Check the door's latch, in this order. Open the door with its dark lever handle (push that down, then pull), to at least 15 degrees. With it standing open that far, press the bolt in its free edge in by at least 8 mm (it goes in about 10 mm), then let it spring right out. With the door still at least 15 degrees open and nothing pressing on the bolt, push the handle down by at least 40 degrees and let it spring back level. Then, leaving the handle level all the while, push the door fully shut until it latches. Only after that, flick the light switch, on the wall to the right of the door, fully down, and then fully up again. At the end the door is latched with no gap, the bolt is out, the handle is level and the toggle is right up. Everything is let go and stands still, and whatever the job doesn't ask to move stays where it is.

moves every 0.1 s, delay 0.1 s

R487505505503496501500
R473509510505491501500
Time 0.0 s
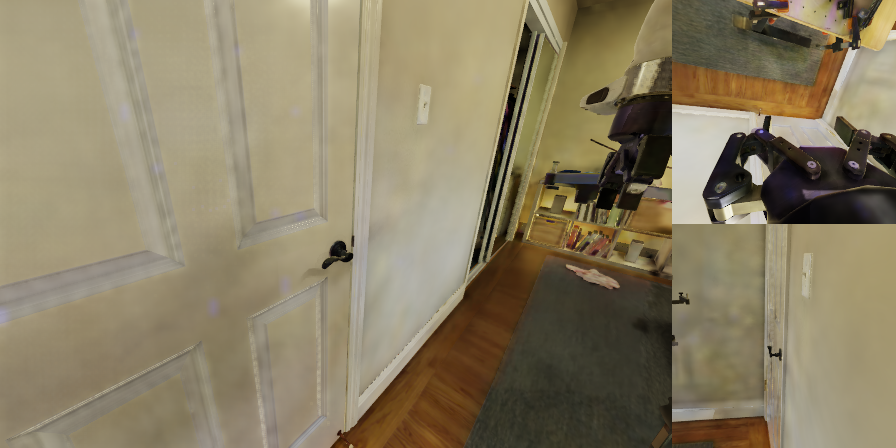C520 R616536349482597485447478418088e682436260

R449518519510483502493
R431525526514477503493
R419530531516473503489
R414531535516472503495
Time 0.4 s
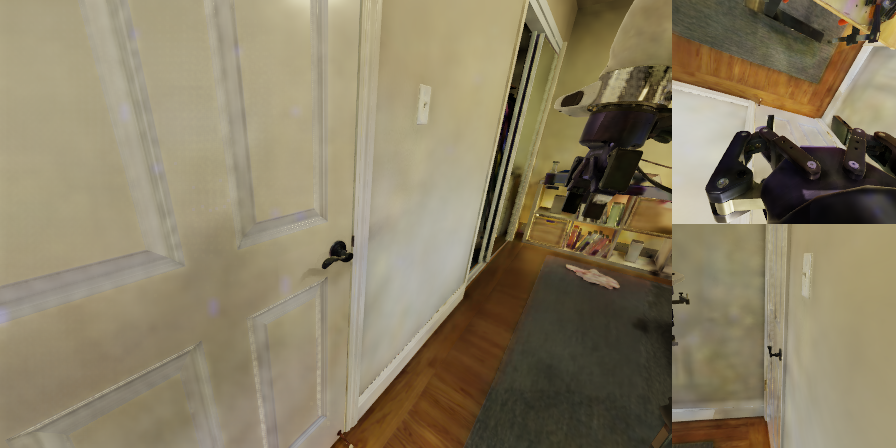C520 R603540353481598493461486409080e678434266

R412531538516471503490
R412531541517471503495
R411531542517471503491
R411531543518471503500
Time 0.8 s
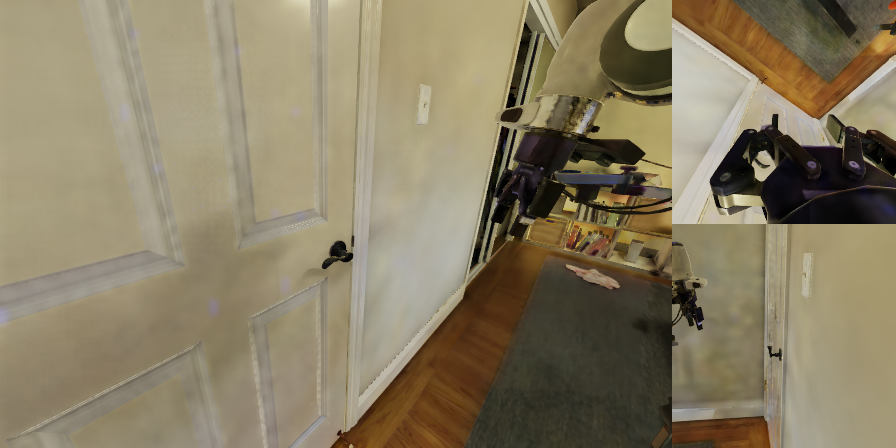C520 R575550363477597505493504400070e658432280

R410531543518471503491
R409532543518471503495
R409532543518471503491
R408532544519471503495
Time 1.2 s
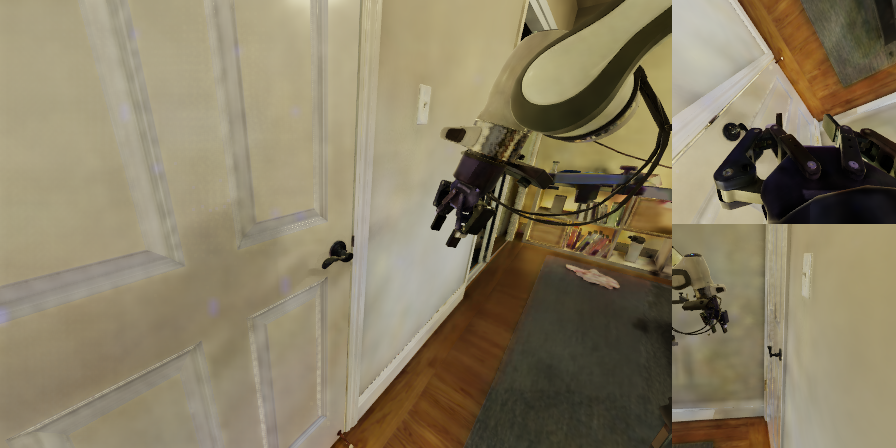C520 R554557371472595513518519403060e638436288

R407532544519471504490
R407533544519471504494
R410532544518472504491
R412531544517473505495
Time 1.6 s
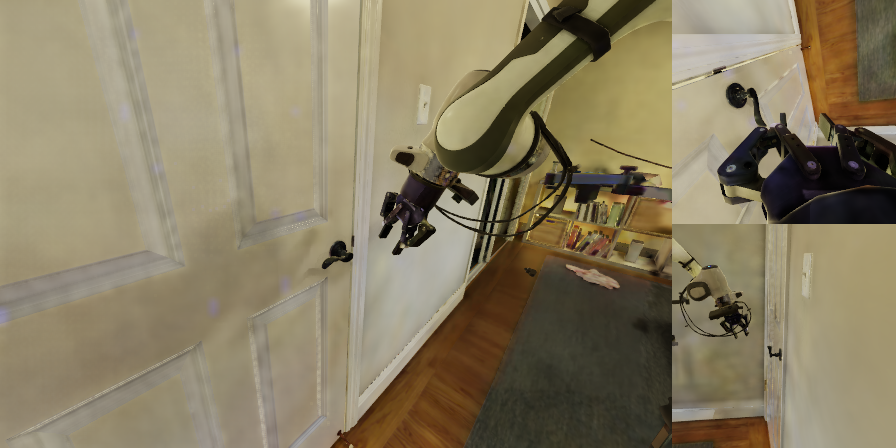C520 R528566381465591521544536418050e618447297

R427524538514478505494
R441518533511483505500
R461510524507490504500
R475502517505494503500
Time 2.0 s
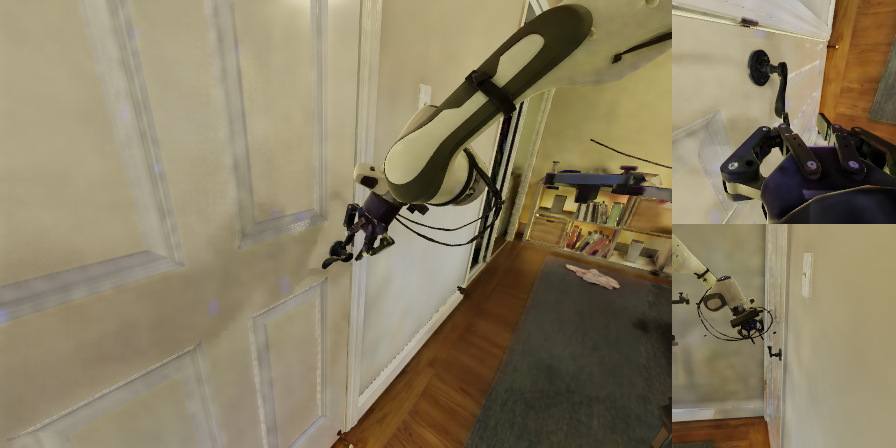C520 R509575390457587524560547436044e607460307

R485498512503497503500
R490495508502498502500
R493496506502499502500
R494497506
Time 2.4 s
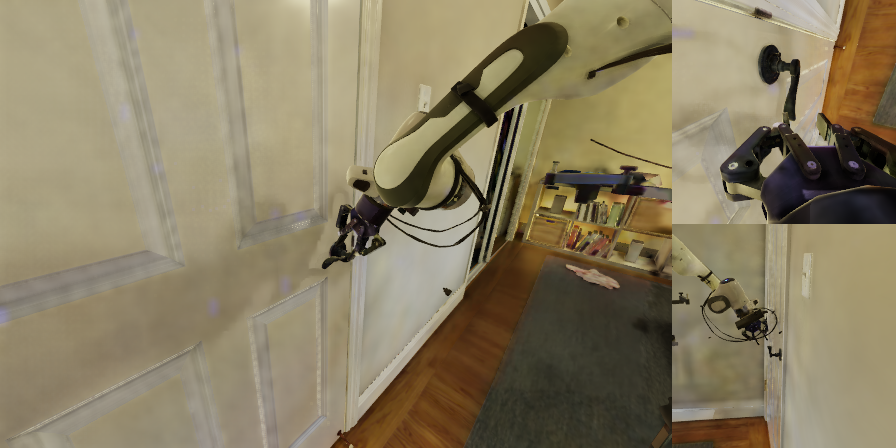C520 R506575391456587525561549437044e606463308

R495498505
R497500503
R498501502
hold
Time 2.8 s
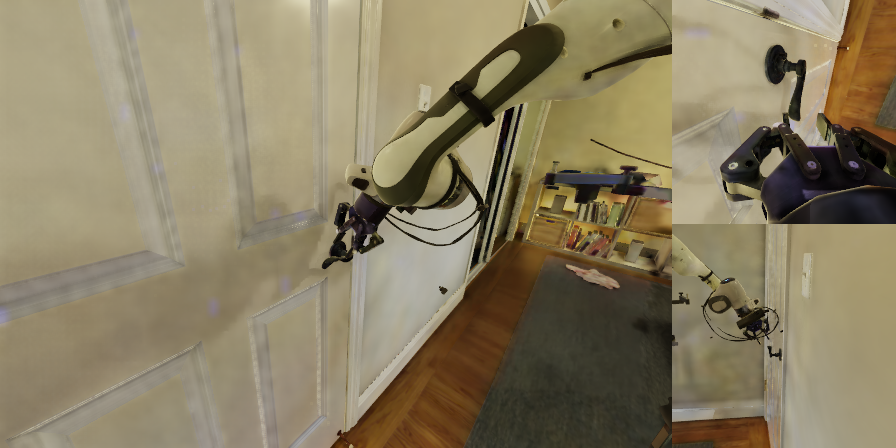C520 R505574393455586526561550439044e606463309

hold
hold
hold
hold
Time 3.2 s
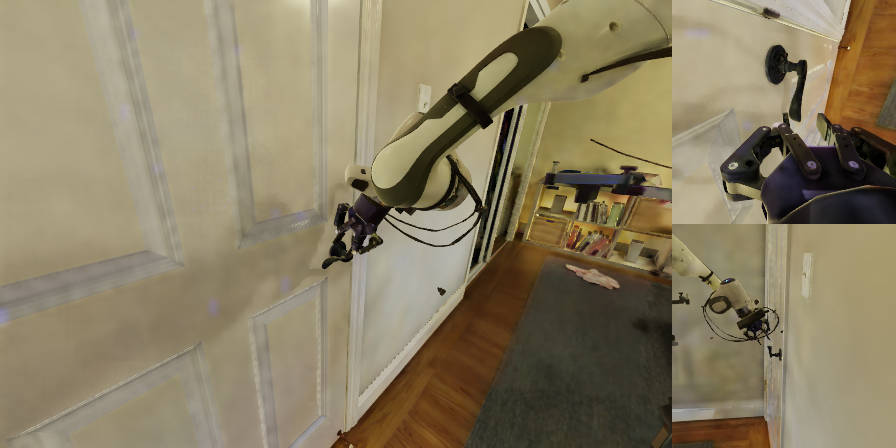C520 R505575393455586526561550439044e605464309

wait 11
R495510504
R489521509
R482531513
R478539517
R477538517
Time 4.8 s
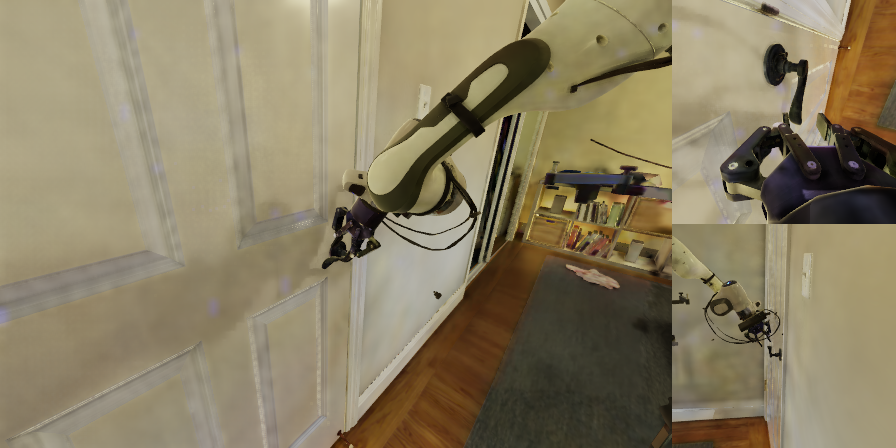C520 R503580394455586525561550438044e603469311

R478534516
R483523513
R488512510
R492505507
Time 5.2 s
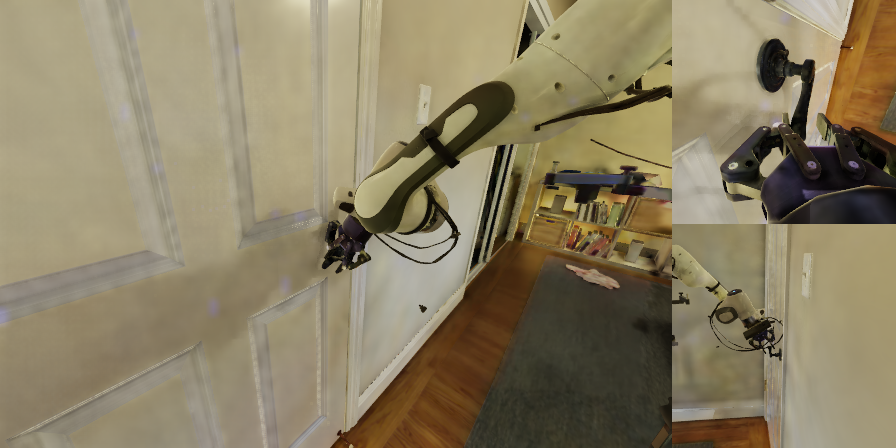C520 R499588397455586525561550439044e599476314

R495501505
R496501504500500501460
R498502503499500500460
R499503503499500500460
